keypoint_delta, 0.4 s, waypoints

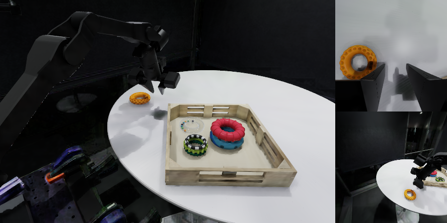R -42 304 651, 15 93 34, 92 -1 -39, 37. Camera 367, 0 52 85, 100 1 0

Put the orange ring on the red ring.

R455517527495502495490501508
